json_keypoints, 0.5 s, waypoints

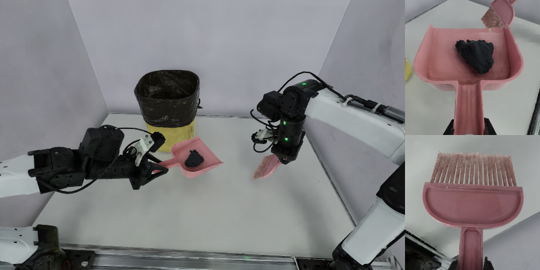R 266 -270 217, 12 -22 -97, 82 -52 22, 21. L 197 110 233, 46 -71 -53, -84 -54 1, 26. Camera -161 -12 682, 75 1 -66, 3 -100 2
{"right": {"points": [251.5, -243.9, 333.1, 249.2, -259.2, 212.3, 282.8, -280.5, 221.3]}, "left": {"points": [142.3, 196.2, 297.1, 178.0, 98.1, 233.7, 216.2, 122.9, 233.2]}}

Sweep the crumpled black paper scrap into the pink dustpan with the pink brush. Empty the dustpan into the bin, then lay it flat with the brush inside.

{"right": {"points": [253.2, -243.2, 331.0, 283.7, -271.5, 218.0, 285.9, -290.1, 225.0]}, "left": {"points": [151.6, 289.9, 407.8, 233.9, 220.1, 354.4, 245.3, 236.5, 354.4]}}
